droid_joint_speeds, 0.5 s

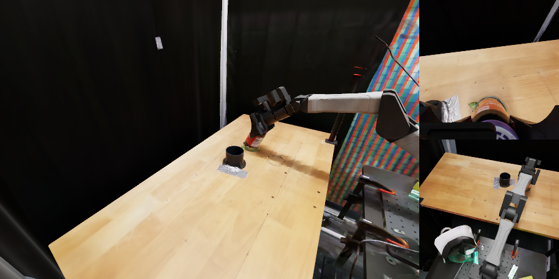R joints -4 149 136 -26 0 0, 658 -51 88, 78 -6 -63, -8 -100 0, 66. Camera 358 652 474, 56 -66 -49, -77 -64 -1

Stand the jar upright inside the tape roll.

[0.00, 0.02, 0.06, -0.14, 0.00, 0.00, 0.63]
